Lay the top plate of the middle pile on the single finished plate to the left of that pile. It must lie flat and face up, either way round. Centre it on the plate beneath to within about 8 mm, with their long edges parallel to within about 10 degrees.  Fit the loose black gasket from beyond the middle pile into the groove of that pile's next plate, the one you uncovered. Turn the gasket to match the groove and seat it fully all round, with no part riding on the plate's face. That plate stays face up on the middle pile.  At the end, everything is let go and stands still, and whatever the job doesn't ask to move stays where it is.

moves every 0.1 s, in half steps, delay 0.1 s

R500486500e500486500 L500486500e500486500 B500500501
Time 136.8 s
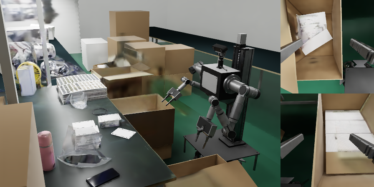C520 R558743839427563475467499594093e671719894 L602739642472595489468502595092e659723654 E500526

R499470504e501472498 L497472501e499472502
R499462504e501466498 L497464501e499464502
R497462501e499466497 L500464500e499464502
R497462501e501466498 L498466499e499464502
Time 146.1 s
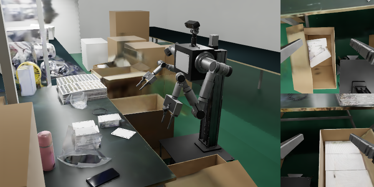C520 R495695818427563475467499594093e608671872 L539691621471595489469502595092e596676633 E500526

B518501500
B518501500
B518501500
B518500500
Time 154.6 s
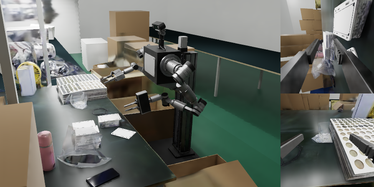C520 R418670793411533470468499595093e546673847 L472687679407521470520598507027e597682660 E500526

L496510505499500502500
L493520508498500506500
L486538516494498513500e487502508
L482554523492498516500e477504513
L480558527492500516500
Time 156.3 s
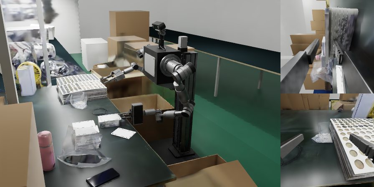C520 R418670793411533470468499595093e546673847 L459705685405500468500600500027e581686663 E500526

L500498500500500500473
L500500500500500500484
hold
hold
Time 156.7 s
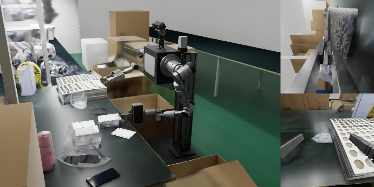C520 R418670793411533470468499595093e546673847 L459705685405500468500600500005e581686663 E500526

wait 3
L500486500
L500474500
L513460485500506500496
L527450469500510500496
L553472442498522499496e592492402
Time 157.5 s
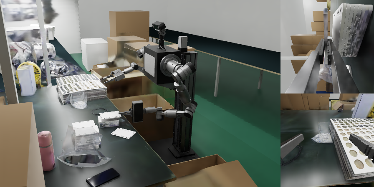C520 R418670793411533470468499595093e546673847 L461698683404500471500600500005e587685657 E500526

L573492419499532497496e602482344
L578500412497534495496
L571496414498536493496
L561494417497534489496
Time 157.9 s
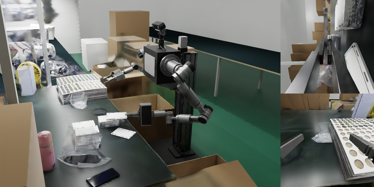C520 R418670793411533470468499595093e546673847 L477695664400503496503600499005e604677621 E500526

L555494423496534486496
L540490429494534479496
L528488435492536474496
L508484452491532470496
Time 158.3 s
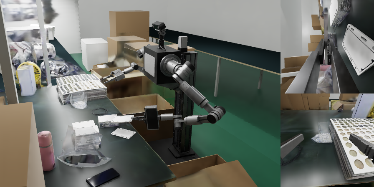C520 R418670793411533470468499595093e546673847 L485693649403515518514599495005e604657587 E500526

L490484465487528464496
L485488470489524465496
L482492473490524467496
L485514480492518474496
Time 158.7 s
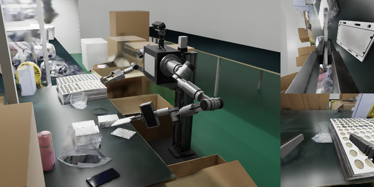C520 R418670793411533470468499595093e546672847 L483690641416541535537591483005e587629563 E500526

L490530486493512483496
L494528492498506493496
L497518497
L500510500
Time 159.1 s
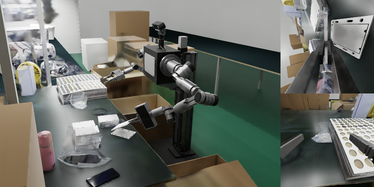C520 R418670793411533470468499595093e546672847 L481695639423550540545586477005e579620559 E500526

hold
hold
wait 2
L499506497
L500512494
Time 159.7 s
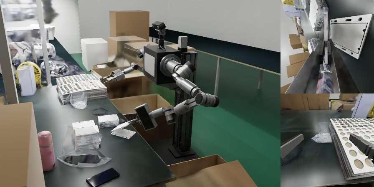C520 R418670793411533470468499595093e546672847 L481696639423550540545587477005e580622560 E500526

L500512494
L501512498
L500506500
hold
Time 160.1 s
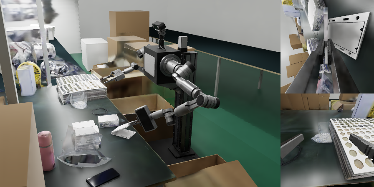C520 R418670793411533470468499595093e546672847 L481698638423550540544587477005e582624560 E500526

hold
hold
L501504498500498500540
L503508499500498500540
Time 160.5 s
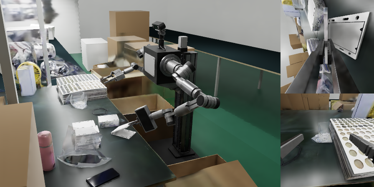C520 R418670793411533470468499595093e546672847 L481698638423550540544587477010e582625561 E500526

L502510501500500500540
L500510500500500500540
L498510499500500500540
L497510501500500500539
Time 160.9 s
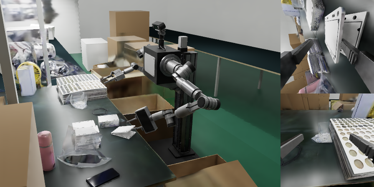C520 R418670793411533470468499595093e546672847 L481701638423550539545587478060e584628562 E500526

L494508504500500500525
L494508504500500500512
L505504497
L518500491
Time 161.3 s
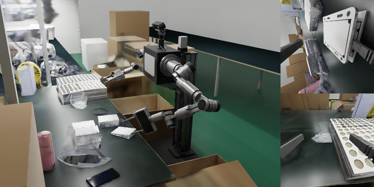C520 R418670793411533470468499595093e546672847 L480702638423550539544587477091e584629562 E500526

L523482489
L525464489
L514456503504496501500
L500454513508492501500
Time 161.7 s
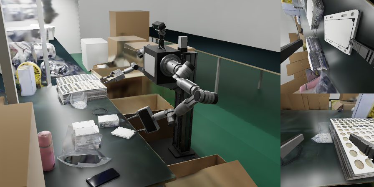C520 R418670793411533470468499595093e546672847 L484697636422549539544587479091e579619559 E500526

L483468520512488502500
L471484524513486504500
L465486531522478503500e586642551
L454480537524476504500e520626549
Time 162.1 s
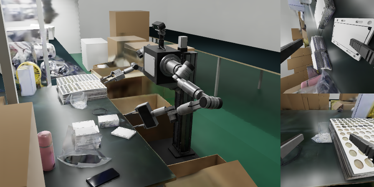C520 R418670793411533470468499595093e546672847 L480692641417544534544589493091e586635566 E500526

L441476546524472504500
L432478553527468501500
L431480555527468496500
L431480555525470494500e447644640
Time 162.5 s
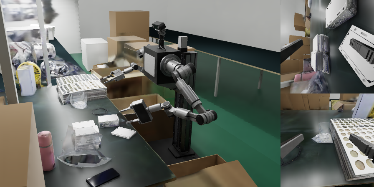C520 R418670792411533470467499595093e545672847 L468689650411539523543589516091e585661580 E500526

L437486550520472490500e439620650
L441490550518474485500
L445490543515480482500
L449490540513482481500e414540638
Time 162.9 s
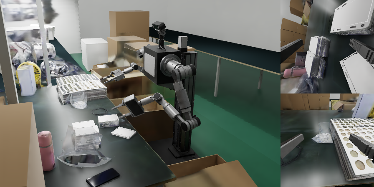C520 R418670792411533469467499595093e545672847 L455687660412545511546581537091e569684609 E500526

L454498537508486477500e420526644
L458500537509488473500
L460498531505490472500
L463500528504492470500e407474602
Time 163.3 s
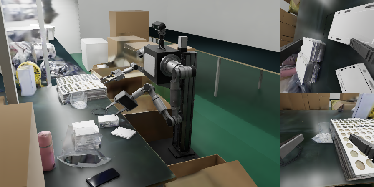C520 R418670792411533469467499595093e545672847 L446688668421561504556569546091e549688635 E500526

L466502525503494467500e416464600
L470506526503496467500
L471504522501498466500
L475506517501500466500
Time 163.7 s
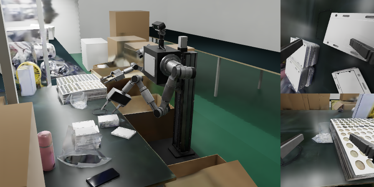C520 R418670792411533469467499595093e545672847 L439690673439579502570552549091e530679652 E500526

L478506516501500466500
L480506514499502464500
L482506511498502463500
L484506509497502465500
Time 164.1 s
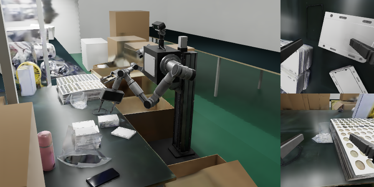C520 R418670792411533469467499595093e545672847 L435693675463593501581531549091e513666659 E500526

L485506508499504466500e434424484
L487506508498504468500e434420476
L489502502497504472500
L491504503499502477500
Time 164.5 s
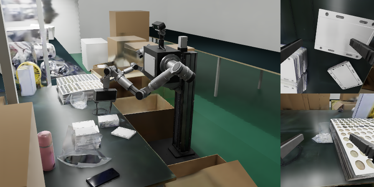C520 R418670792411533469467499595093e545672847 L433695677489599500588510546091e500650658 E500526

L492500504499500485500
L495498503499500491500
L496498501e488478485
Le492492485
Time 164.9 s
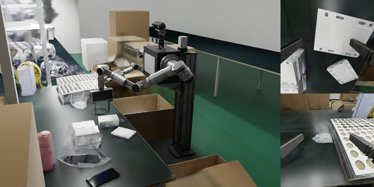C520 R418670792411533469467499594093e545672847 L431696677500600500589500546091e494639658 E500526

hold
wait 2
B505499500
B510498500
B514496500
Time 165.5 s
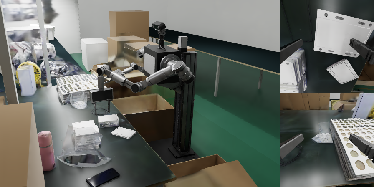C520 R418670792411533469467499595093e544672847 L431696677500600500589500545091e493638656 E500526

B517495500
B517494500
B517494500
B517494500
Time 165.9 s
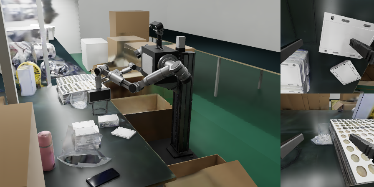C520 R413670792411533469467499595093e541672847 L427696677500600500589500545091e489638656 E500526

B517494500
B518494500
B518494500
B518495500
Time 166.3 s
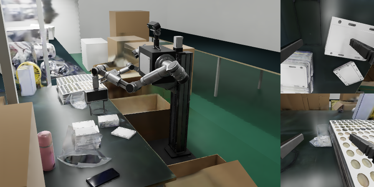C520 R409670792411533469467499595093e536672847 L422696677500600500589500545091e484638656 E500526

B518495500
B517495500
B517494500
B517494500
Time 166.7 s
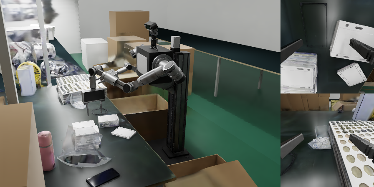C520 R403670791411533469467499595093e530672846 L416696677500600500589500545091e479638655 E500526

B517494500
B517494500
B517494500
B518494500
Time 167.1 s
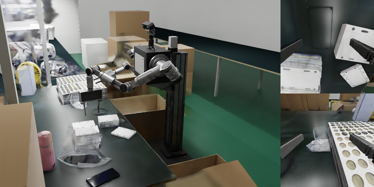C520 R399670791411533469467499595093e526672846 L412696677500600500589500545091e474638655 E500526

B518494500
B513496500
B508497500
hold
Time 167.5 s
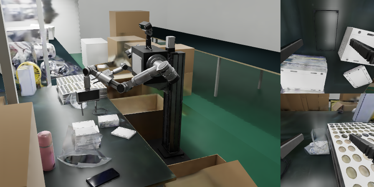C520 R394670791411533469467499595093e522672846 L407696676500600500589500545091e470638655 E500526

hold
hold
L499508502
L499516502
L498532506501502498500
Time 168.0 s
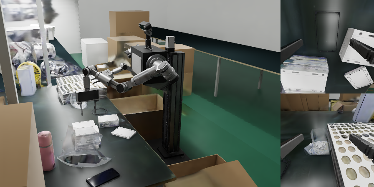C520 R394670791411533469467499595093e521672846 L406697677499600500589501545091e470639655 E500526

L497550509501504498500
L497556508
L497558508500502500500e500508487
L498548506e499504485
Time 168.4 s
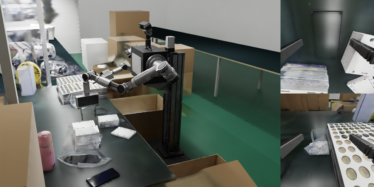C520 R394670791411533469467499594093e521672846 L406709679500600500590500543091e470640655 E500526

L499538502
L500526500
L500516500
L500506500
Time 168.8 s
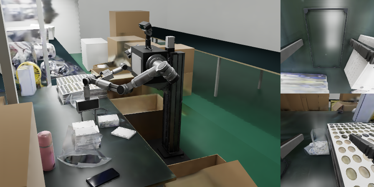C520 R394670791411533469467499594093e521672846 L405715679500600500590500543091e470641654 E500526

hold
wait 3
L500502500
L498506499
L498506499
